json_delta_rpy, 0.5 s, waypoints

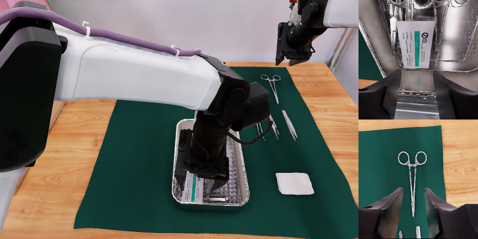R 576 -314 109, 70 -7 -71, -10 -99 0, 35. L 186 -34 45, 12 11 -99, -8 -99 -12, 50. Camera -69 -10 494, 71 2 -70, 2 -100 -1

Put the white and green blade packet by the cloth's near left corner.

{"right": {"position": {"x": -0.5, "y": 0.0, "z": -0.7}}, "left": {"position": {"x": -0.8, "y": 4.4, "z": -23.4}, "rotation": {"roll": -0.2, "pitch": 0.8, "yaw": -0.3}, "grip": 0.60}}
